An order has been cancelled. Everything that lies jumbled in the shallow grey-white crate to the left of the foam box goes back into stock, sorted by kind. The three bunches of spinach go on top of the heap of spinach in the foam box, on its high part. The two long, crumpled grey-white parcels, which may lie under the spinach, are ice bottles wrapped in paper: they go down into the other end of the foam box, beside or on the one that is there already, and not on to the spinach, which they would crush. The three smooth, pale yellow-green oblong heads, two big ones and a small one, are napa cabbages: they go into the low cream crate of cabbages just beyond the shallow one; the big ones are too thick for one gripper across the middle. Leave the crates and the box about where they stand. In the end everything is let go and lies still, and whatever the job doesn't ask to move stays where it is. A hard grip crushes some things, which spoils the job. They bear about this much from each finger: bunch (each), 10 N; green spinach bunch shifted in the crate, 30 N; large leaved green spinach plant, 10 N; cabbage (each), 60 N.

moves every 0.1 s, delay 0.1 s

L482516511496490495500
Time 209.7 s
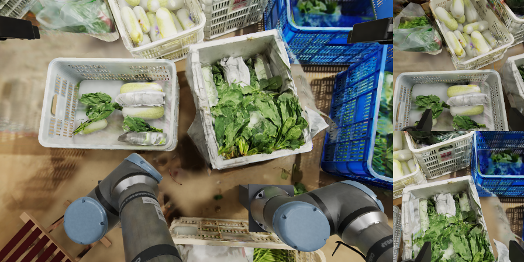C581 R577588308499588548600501500088 L413587311502587550600500496087

L463531522492480490500
L447549531489470486500
L438561537486464484500
L435571539485460484500
L434578538484458484500
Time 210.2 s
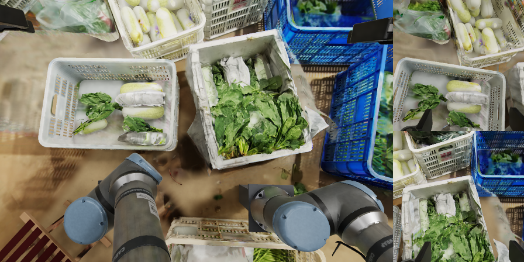C581 R577588308499588548600501500088 L403597318501590543598491517087

L436585536484456486500
L438590534484455487500
L442595531484455488500
L445599528484455490500
L450603524484454492500
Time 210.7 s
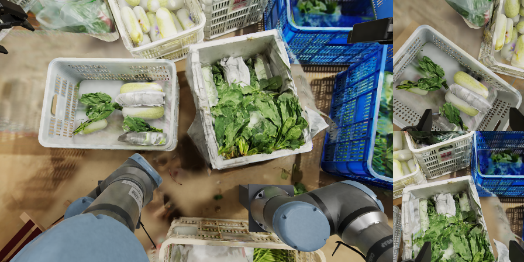C581 R577588308499588548600501500088 L384622329499596527578484560087

L453607521484454493500
L458611516484454495500
L461614512484454497500
L466617507484454499500
L470619503484453500500
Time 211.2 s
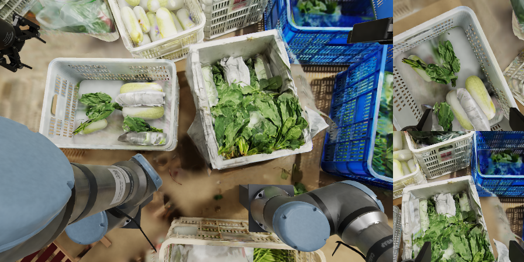C581 R577588308499588548600501500088 L369653335497600510540492591087

L475620497485454502500
L479621493485454504500
L484622487485454506500
L488622482485455508500
L493621476486456510500
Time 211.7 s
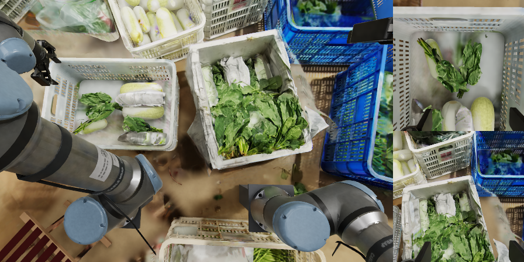C581 R577588308499588548600501500088 L362689334495600492493508599087

L497621471486456511500
L502619465487457513500
L506618461487458515500
L506589468490468512500
L505561477493478508500
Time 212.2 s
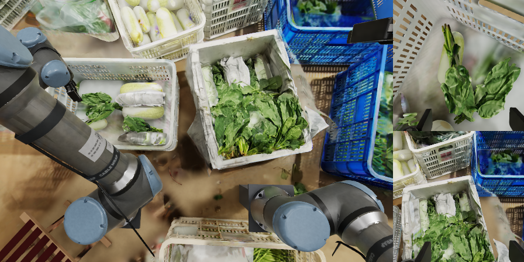C581 R577588308499588548600501500088 L361725326491596474449518584087

L503534486496488505500
L502517493498494502500
L501508497499497501500
L500504499
hold
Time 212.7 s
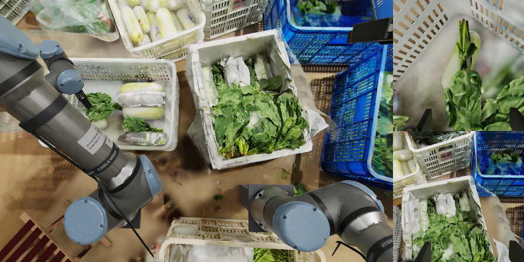C581 R577588308499588548600501500088 L362736321490594468436518575087

hold
hold
hold
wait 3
L491513488500501500478
L481528476499501499478
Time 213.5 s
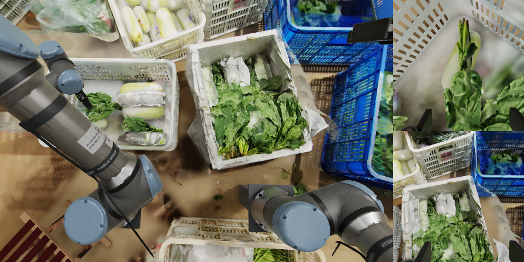C581 R577588308499588548600501500088 L361737321490594468436518574087

L473543465498501499478
L468554457497500498490
L472556459498500499492
L477556464
L485548471
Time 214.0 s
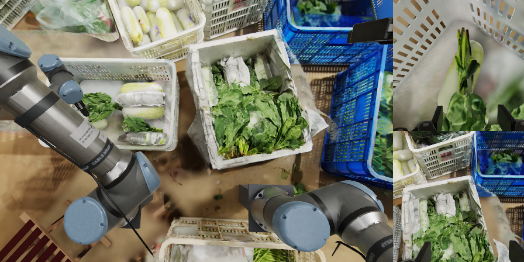C581 R577588308499588548600501500088 L354748313491594467437520575066

L491542478
L495535482
L497530486
L497528488
L497526489
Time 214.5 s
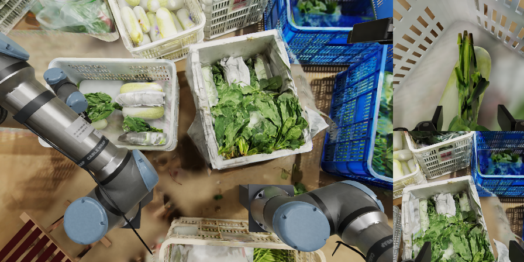C581 R577588308499588548600501500088 L351760306491594467437520575066

L498520492
L498514494
L499509496
L499505497
L500503498
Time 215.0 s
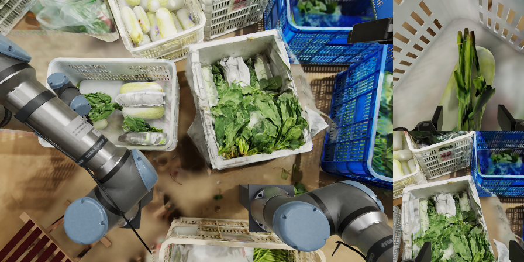C581 R577588308499588548600501500088 L350766305491594467437520575066

L500502498
hold
hold
hold
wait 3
L500499500500500499479
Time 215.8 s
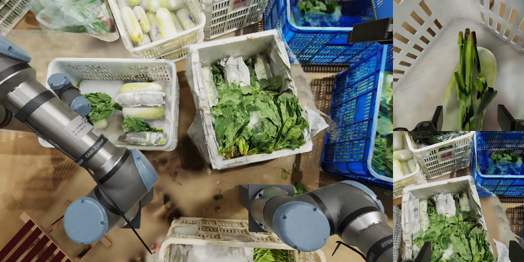C581 R577588308499588548600501500088 L350766304491594467437520575066

L500499500500500499479
L500499500500500499479
hold
L499499502500500500492
hold
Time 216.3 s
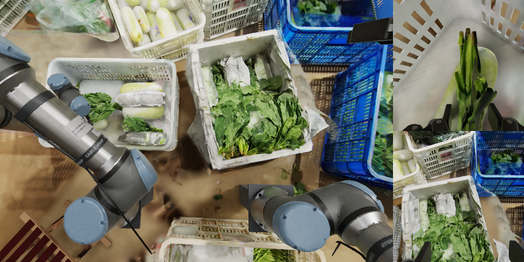C581 R577588308499588548600501500088 L350766304492594466437521574046

hold
hold
L501495501
L503492500
L505483499
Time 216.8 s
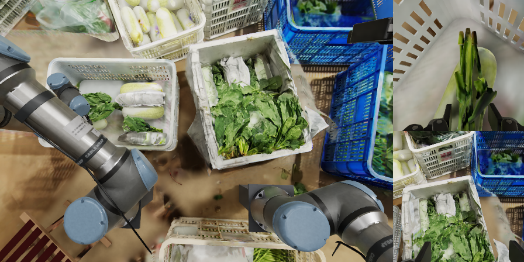C581 R577588308499588548600501500088 L350766304492594466437521574045

L507476498
L508462498
L509450498
L509438498
L508429498
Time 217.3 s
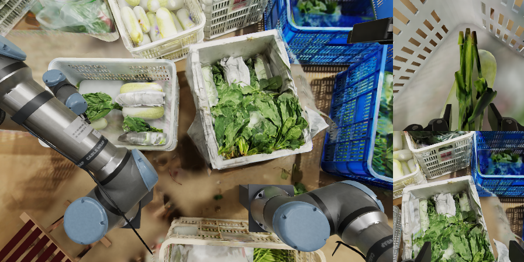C581 R577588308499588548600501500088 L351757304491594467436521574045

L506424498
L505421498
L504439498
L503459498
L503477498
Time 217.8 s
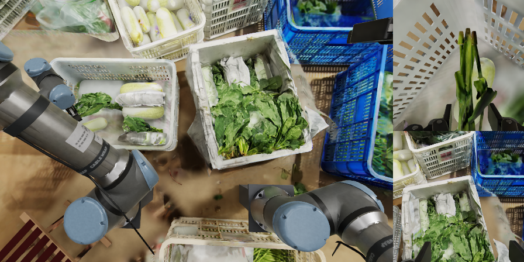C581 R577588308499588548600501500088 L353735304491594466436521574045

L502489499
L502496499
L502499499
L502500499
hold
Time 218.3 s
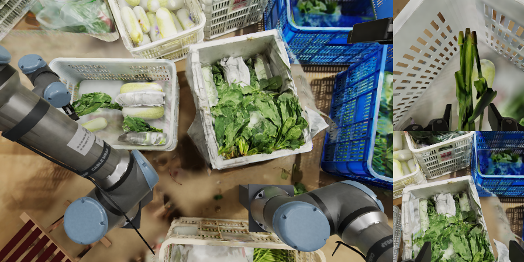C581 R577588308499588548600501500088 L353731304491594466437521574045

hold
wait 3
L499477500
L499453500
L501429500
L502414500
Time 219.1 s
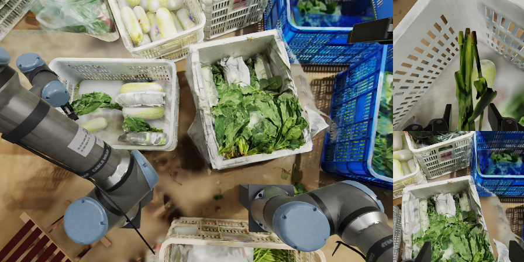C581 R577588308499588548600501500088 L353727304492594466437521574045

L514409500
L525409499500501500500
L545421499501509499500
L562434499502517499500
L577454500502523498500
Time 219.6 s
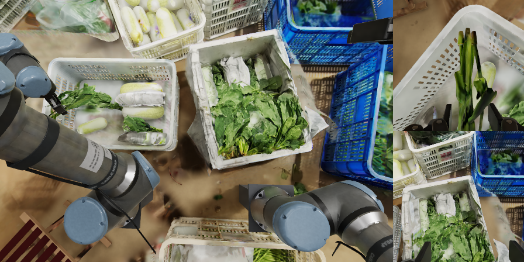C581 R577588308499588548600501500088 L358701304491594467438521576045

L587471500502526498500
L593484500502526497500
L597492500502526497500
L598496500502526497500
L599498500502526498500
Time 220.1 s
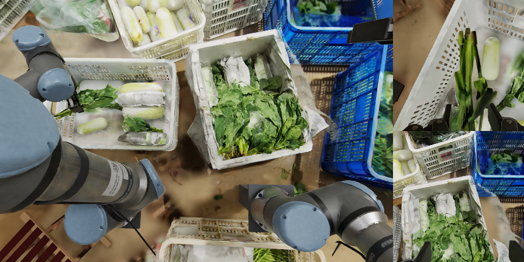C581 R577588308499588548600501500088 L384692304485595472460520589045

L599499499503526498500
L599499499503526498500
L599500499503526498500
L600500499502526497500
L600500500502525497500
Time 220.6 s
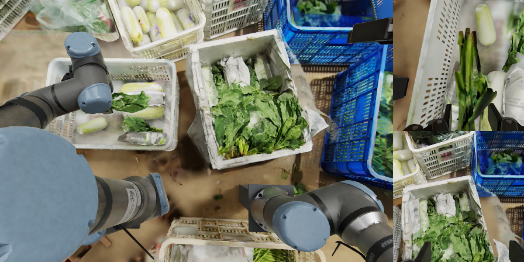C581 R577588308499588548600501500088 L414692304481596479486519597045

L600500500502525497500
L600499500502525498500
L600499499502526498500
L600499500502526498500
L600500500502526498500
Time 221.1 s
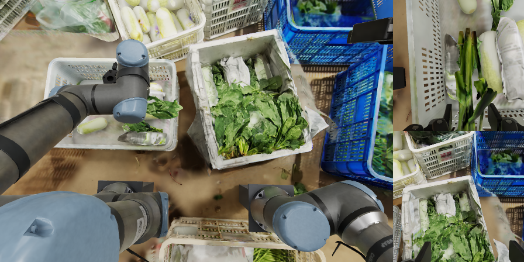C581 R577588308499588548600501500088 L444692304479597486512516598045

L600500500502526497500
L601500500502525497500
L601500501502525497500
L601500501502525497500
L601500501502525498500
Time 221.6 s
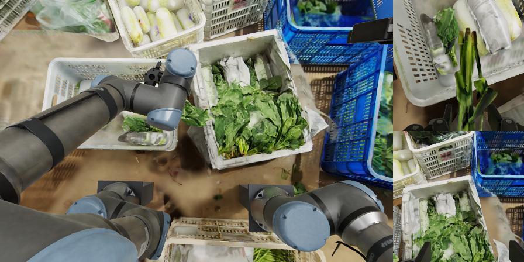C581 R577588308499588548600501500088 L474692304479598494538514591045

L601500500502526498500
L601500500502526498500
L601500500502526497500
L601500500502526497500
L602500500502526497500
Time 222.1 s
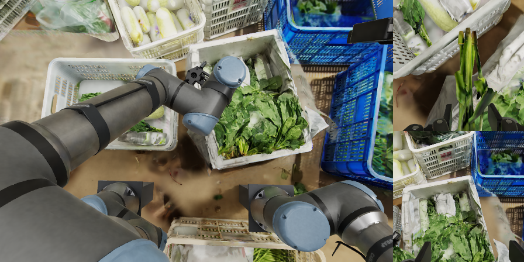C581 R577588308499588548600501500088 L504692305481598502561511578045

L602500500502526497500
L602500500503525498500
L601501500503525498500
L601501500503525498500
L601501500502525498500
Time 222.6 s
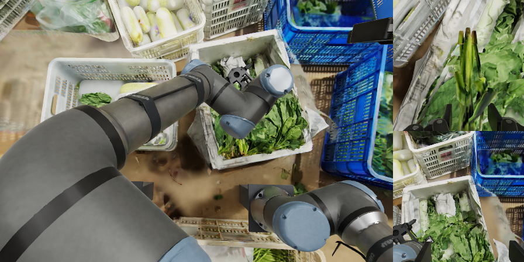C581 R577588308499588548600501500088 L534692305485598509580507560045

L601500500502526498500
L601503500502525498500
L601506500502525498500
L594519500502524498500
L586530500502524498500
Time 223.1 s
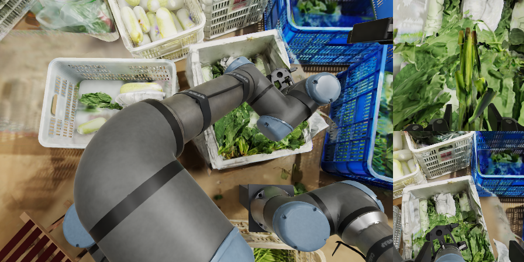C581 R577588308499588548600501500088 L564692305490598514593504537045

L565538500501518498500
L547542500501512499500
L528540500501507499500
L516537500500503499500
L508527501
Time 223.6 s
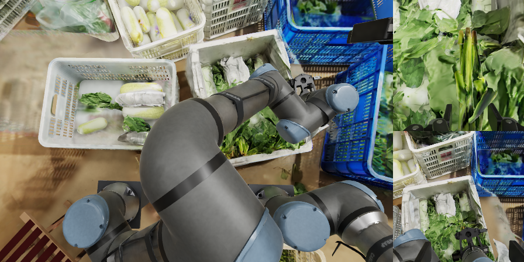C581 R577588308499588548600501500088 L582703304495598517598502521045

L504517501
L502510501
L501505501
L501502501
hold
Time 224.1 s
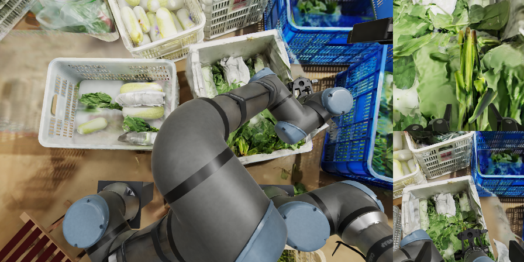C581 R577588308499588548600501500088 L584708304495598517598501520045

hold
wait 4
L499500500500500501521
L499500500500500501521
L499500500500500501521
L499500500501500500521
